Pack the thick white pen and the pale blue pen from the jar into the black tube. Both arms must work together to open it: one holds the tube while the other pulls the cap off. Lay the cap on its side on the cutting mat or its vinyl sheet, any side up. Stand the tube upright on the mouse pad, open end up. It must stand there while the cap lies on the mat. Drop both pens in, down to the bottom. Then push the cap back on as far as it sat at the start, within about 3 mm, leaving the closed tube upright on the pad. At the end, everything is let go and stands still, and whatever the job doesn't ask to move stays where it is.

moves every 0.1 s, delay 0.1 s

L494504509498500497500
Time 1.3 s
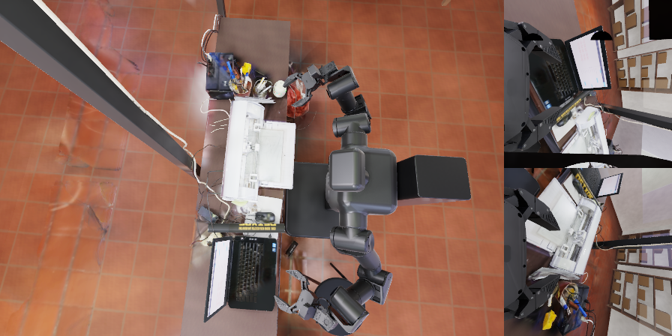C577 R539774400423558472464498593108e636789381 L526780182428558538546498589108e633782185

L488508518496499493500
L484510526494500491492
L484510528494500491492
L487508525495500493490
L489506521496501495494
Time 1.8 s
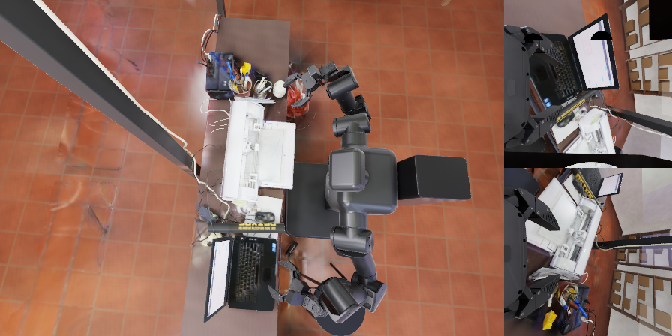C577 R539774400423558472464498593108e636789381 L519785192436571530543500590100e625778175

L490505517497500495495
L491504509497497495500e493457468
L491504509496497494495e487458470
L490505513496497493500e479462472
L489506515496497492494e477459474
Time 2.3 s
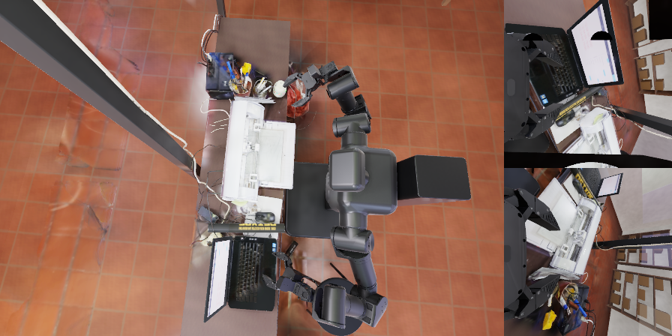C577 R539774400423558472464498593108e636789381 L515788200442577527542501591094e617765164

L489509516497497492500e479453476
L488513518497496490493
L488517521496496488495
L483521529495494485489
L480525536494491482491
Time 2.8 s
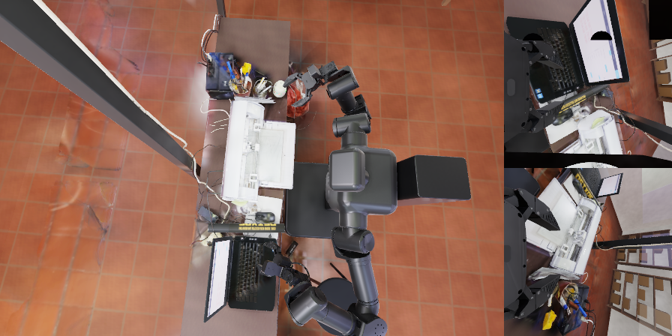C577 R539774400423558472464498593108e636789381 L507792212454587517534500594085e597744156

L480531540494489479488
L479532541495487477492
L480530537496485479490
L481528532496484481493
L487522523497487485493
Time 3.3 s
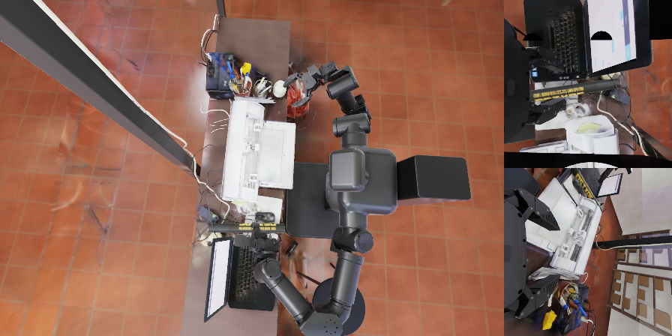C577 R539774400423558472464498593108e636789381 L496806232487599503510498600070e561730163

L490516515498490490500
L495509506499495495500
L499504501
hold
hold
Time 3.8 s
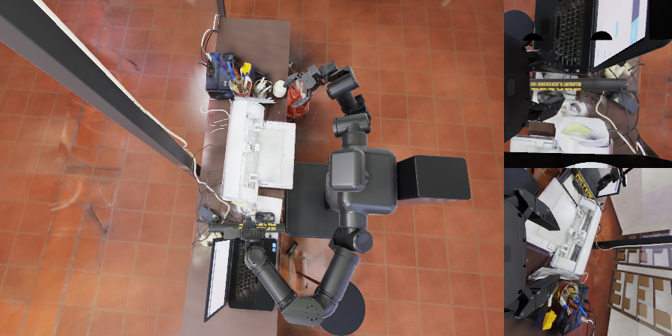C577 R539774400423558472464498593108e636789381 L494809236496600501501500600066e549729171

hold
L495511500
L488521500
L483535500
L480543499
L489543498
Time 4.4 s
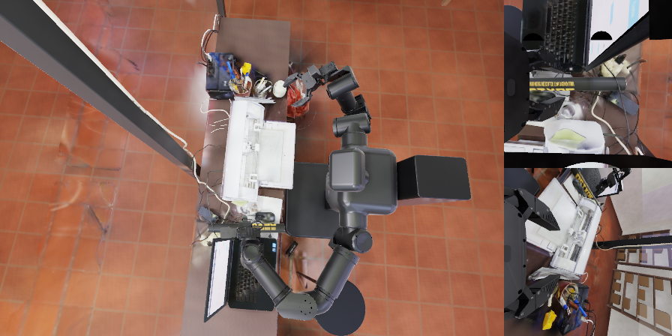C577 R539774400423558472464498593108e636789381 L487822237495600501502499600066e545731174

L496539498
L499530500500499499494
L501522500500499499494
L499511500500500500460
L500505500500500500460
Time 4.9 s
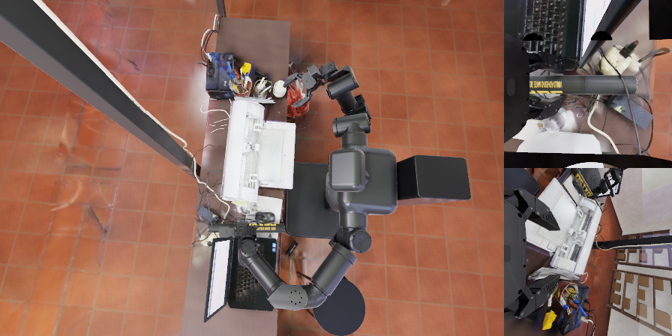C577 R539774400423558472464498593108e636789381 L486835236496600501501499600053e541736178

L500501500500500500460
L500501501500500500460
L500501500500500500460
L500500500500500500460
R499496495500494499500 L512499500
